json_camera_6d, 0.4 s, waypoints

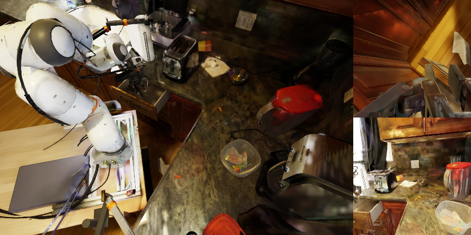R -192 -135 1024, 38 76 52, -92 29 25, 22. Camera 1067, 0 -52 -85
{"arm": {"position": [-0.192, -0.135, 1.024], "rotation": [-0.038, 0.576, -0.817, -0.924, 0.291, 0.248], "gripper": 0.022}}

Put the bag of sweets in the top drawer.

{"arm": {"position": [-0.057, -0.119, 0.954], "rotation": [-0.452, 0.656, -0.604, -0.852, -0.116, 0.511], "gripper": 0.022}}
